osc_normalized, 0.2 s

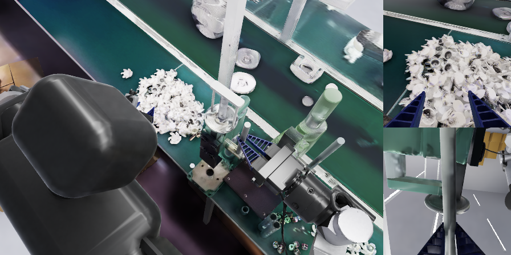R 349 -113 420, 3 100 -4, -99 2 -13, 14. L 339 302 96, 83 38 -40, 42 -91 -1, 59. Camera 46 -258 1062, 32 34 -88, 72 -69 0

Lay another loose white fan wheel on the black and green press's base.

[0.000, 0.000, 0.000, 0.000, 0.000, 0.000, 1.00, -0.014, -0.127, -0.010, -0.004, 0.000, -0.004, -0.16]
